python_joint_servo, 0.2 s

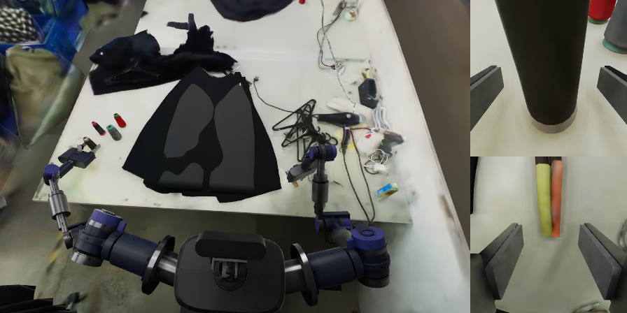R joints 126 -82 -82 -95 5 132 -21, 453 -320 53, 0 0 -100, 48 -88 0, 43. L joints 80 54 -129 -56 -79 48 67, 605 863 30, 90 -16 -40, -18 -98 0, 75. Camera -99 -10 1327, 47 2 -88, 7 -100 1
right.servo_j([2.201, -1.429, -1.432, -1.665, 0.090, 2.308, -0.362])
right.gripper.move(0.043)
left.servo_j([1.394, 0.944, -2.256, -0.981, -1.379, 0.842, 1.176])
left.gripper.move(0.075)

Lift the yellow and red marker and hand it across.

right.servo_j([2.164, -1.429, -1.435, -1.644, 0.096, 2.253, -0.370])
left.servo_j([1.419, 0.947, -2.268, -1.011, -1.381, 0.847, 1.161])
left.gripper.move(0.074)
